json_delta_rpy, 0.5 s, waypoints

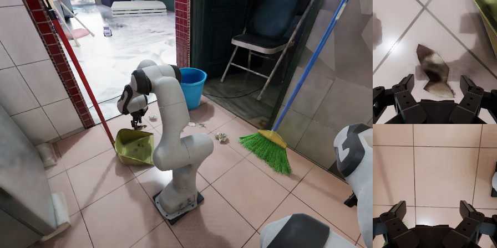R 337 -251 322, 3 -1 -100, -100 -2 -3, 85. L 60 873 27, -2 0 -100, -76 -66 1, 73. Camera -304 -142 917, 48 59 -65, 78 -63 0

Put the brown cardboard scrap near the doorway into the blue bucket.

{"left": {"position": {"x": -1.7, "y": 3.4, "z": -12.3}, "rotation": {"roll": 0.1, "pitch": -1.2, "yaw": -2.0}, "grip": 0.79}}
